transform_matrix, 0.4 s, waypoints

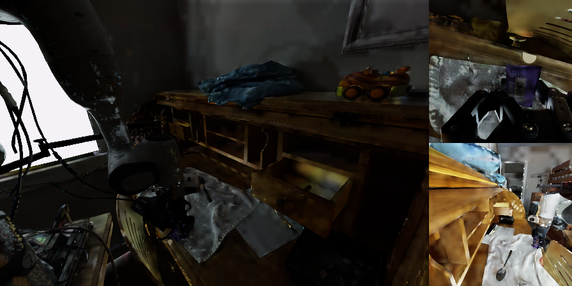R 381 65 14, 5 3 -100, -56 83 0, 40. Camera 357 -394 490, 32 88 -35, 93 -36 -6
matrix: -0.829 -0.558 0.047 0.381 -0.557 0.830 0.030 0.065 -0.056 -0.001 -0.998 0.014; gripper: 0.040

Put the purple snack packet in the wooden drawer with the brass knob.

matrix: -0.829 -0.558 0.045 0.378 -0.557 0.830 0.031 0.064 -0.054 0.000 -0.999 0.065
